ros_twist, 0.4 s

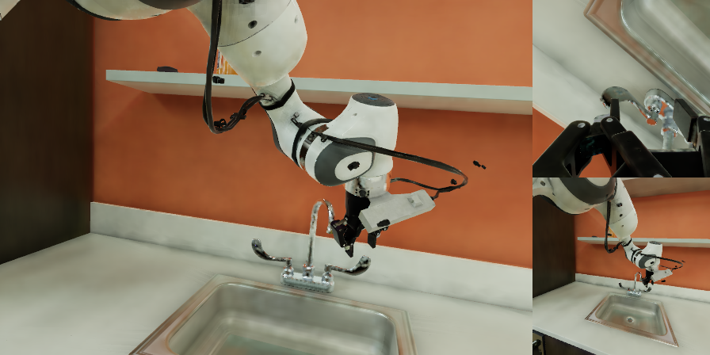R 696 -373 154, 46 -2 -89, -57 76 -32, 50. Camera -79 -378 402, 95 28 -15, 30 -95 7

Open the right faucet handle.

twist: {linear: {x: 0.105, y: -0.038, z: -0.070}, angular: {x: -0.12, y: 0.01, z: 0.31}}
gripper: {position: 0.050}
